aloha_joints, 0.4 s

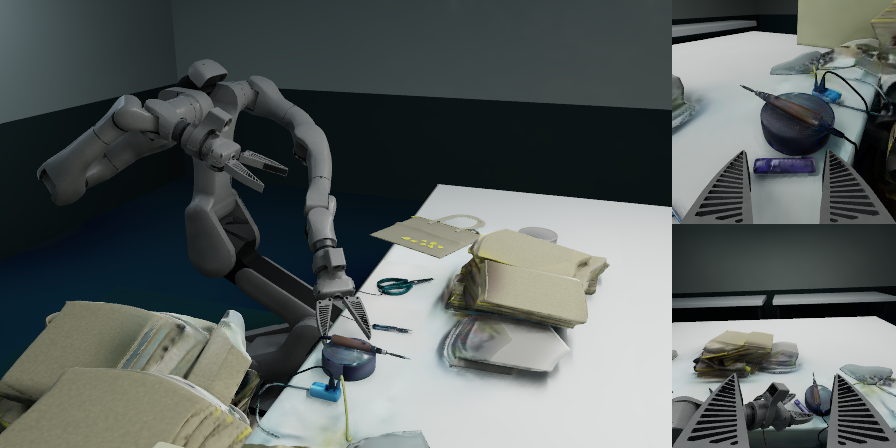R joints -136 -30 103 -167 135 -57 -37, 352 -334 385, 93 0 -38, -1 -100 -3, 119. L joints 15 -16 113 -48 -94 7 13, 563 -393 28, 47 -68 -56, -82 -58 1, 99. Camera 997 -1668 808, -32 88 -34, 94 34 0
[0.258, -0.281, 1.974, -0.844, -1.649, 0.127, 0.234, 0.83, -2.378, -0.527, 1.800, -2.921, 2.361, -0.999, -0.648, 0.99]

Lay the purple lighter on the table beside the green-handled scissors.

[0.282, -0.315, 1.984, -0.762, -1.637, 0.128, 0.185, 0.84, -2.378, -0.527, 1.800, -2.921, 2.361, -0.999, -0.648, 0.99]
